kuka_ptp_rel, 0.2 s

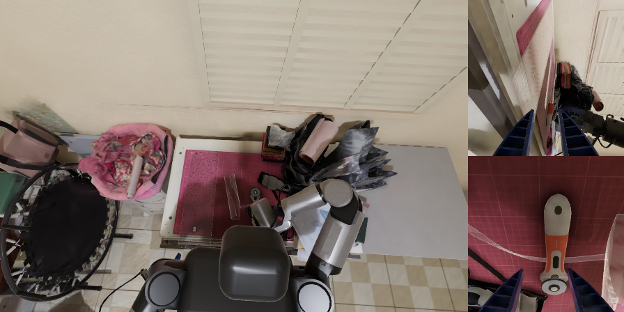R joints 67 -169 -73 -138 115 -65 29, 292 -96 69, 28 -1 -96, -2 100 -2, 49. L joints 71 36 -13 -104 1 -63 -6, 66 252 50, 94 -32 -14, 13 -4 99, 27. Camera 53 21 1173, 42 1 -91, 5 -100 1

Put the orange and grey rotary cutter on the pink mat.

R: PTP_REL {A1 -0.68, A2 5.82, A3 -3.20, A4 1.02, A5 -8.59, A6 0.79, A7 -9.87}
R: GRIP(49.8)
L: GRIP(27.9)
